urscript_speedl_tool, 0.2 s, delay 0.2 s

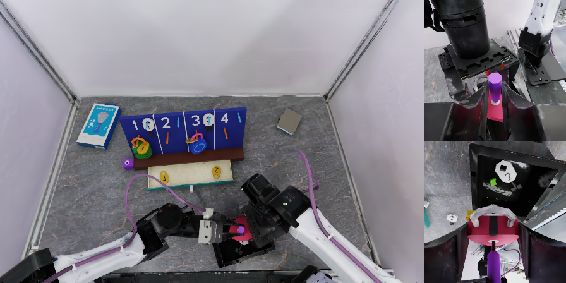R 111 741 108, -7 100 4, 43 6 -90, 66. L 82 672 90, 100 0 -7, -7 11 -99, 16. Camera 877, 1 88 47, 100 -1 0

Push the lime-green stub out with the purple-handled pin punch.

speedl(in_tool([0.002, -0.002, -0.001, -0.04, 0.04, 0.01]), a=5) # right
rq_move(182) # right
speedl(in_tool([-0.005, 0.000, 0.000, 0.00, 0.00, 0.00]), a=5) # left
rq_move(255) # left
